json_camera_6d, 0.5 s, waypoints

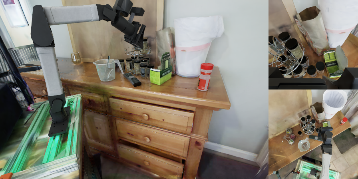R 23 -239 723, 65 15 75, 63 44 -64, 50. Camera 340, -7 -88 -47
{"arm": {"position": [0.023, -0.239, 0.723], "rotation": [0.421, -0.887, -0.189, 0.634, 0.437, -0.638], "gripper": 0.050}}

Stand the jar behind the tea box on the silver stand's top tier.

{"arm": {"position": [0.044, -0.206, 0.753], "rotation": [0.618, -0.765, -0.180, 0.334, 0.463, -0.821], "gripper": 0.051}}
